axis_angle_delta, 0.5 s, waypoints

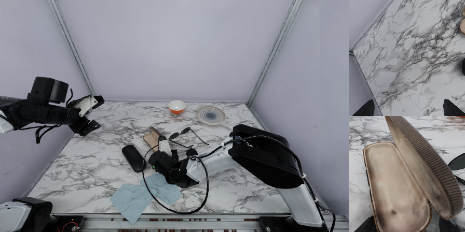R 286 52 14, 83 29 -48, 30 -95 -5, 73. L 319 337 202, 68 -13 -72, -57 -71 -41, 81. Camera -94 0 571, 77 -1 -64, 0 -100 1

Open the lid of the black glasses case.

right position: -7.6 -3.7 4.5; rotation: -0.35 0.64 0.69 18.0; gripper: 8.1
left gripper: 8.2
